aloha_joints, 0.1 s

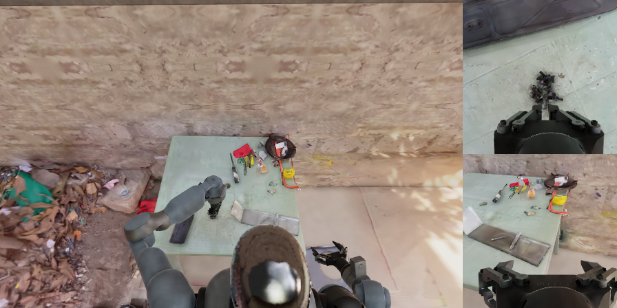R joints -118 72 69 135 26 -29 -30, 292 -326 176, 77 23 -59, 25 -97 -4, 103. L joints 0 -56 48 -80 -158 -18 -79, 502 159 25, 1 1 -100, 89 -45 0, 11. Camera -84 56 1256, 64 1 -77, 1 -100 -1
[0.000, -0.970, 0.830, -1.388, -2.766, -0.321, -1.384, 0.11, -2.065, 1.253, 1.208, 2.356, 0.462, -0.506, -0.531, 1.00]

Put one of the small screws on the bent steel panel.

[0.021, -0.981, 0.822, -1.370, -2.756, -0.315, -1.374, 0.10, -2.065, 1.253, 1.208, 2.356, 0.462, -0.506, -0.531, 1.00]
